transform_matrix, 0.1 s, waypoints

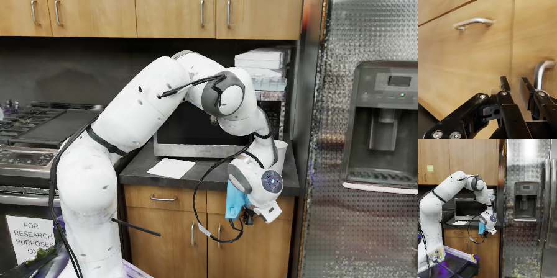R 616 -42 -111, 45 51 -73, 66 36 66, 20. Camera -383 -598 608, 76 55 -35, 59 -81 0
matrix: -0.599 0.664 0.448 0.616 0.781 0.361 0.510 -0.042 0.177 0.655 -0.735 -0.111; gripper: 0.020

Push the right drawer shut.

matrix: -0.589 0.660 0.466 0.637 0.788 0.341 0.513 -0.037 0.180 0.670 -0.720 -0.116; gripper: 0.021
